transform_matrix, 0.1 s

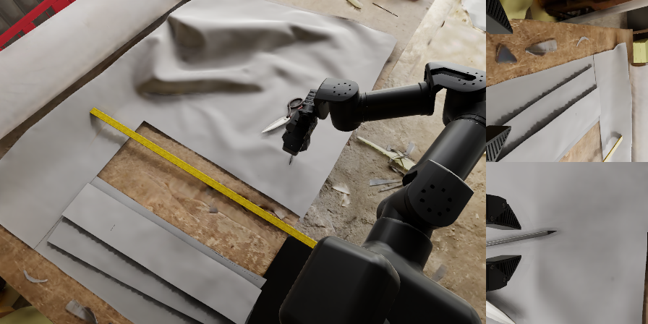R 295 -434 49, 0 0 -100, 100 6 0, 35. L 370 335 127, 78 -23 -59, -26 -97 3, 108. Camera 190 51 1034, 21 -31 -93, -84 -55 0
right matrix: -0.060 0.998 0.004 0.295 0.998 0.060 0.005 -0.434 0.004 0.005 -1.000 0.049; gripper: 0.035
left matrix: 0.575 -0.258 0.777 0.370 -0.128 -0.966 -0.226 0.335 0.808 0.030 -0.588 0.127; gripper: 0.108

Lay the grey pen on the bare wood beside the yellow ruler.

right matrix: -0.146 0.989 0.004 0.290 0.989 0.146 0.004 -0.440 0.004 0.005 -1.000 0.034; gripper: 0.034
